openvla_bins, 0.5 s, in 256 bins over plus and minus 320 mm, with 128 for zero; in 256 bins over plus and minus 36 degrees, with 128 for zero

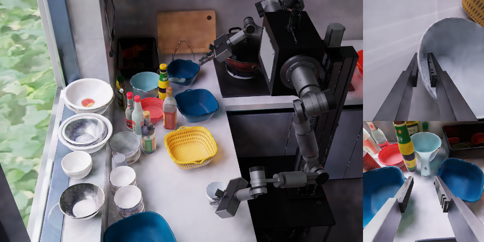R 106 -313 2375, -78 49 39, -3 -65 76, 32. L 133 340 1889, -50 27 82, 43 -75 51, 12. Base. Camera 1569, 0 -75 -67

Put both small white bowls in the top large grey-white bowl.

128 128 128 128 128 128 83 117 116 120 123 129 127 0 128 128 128
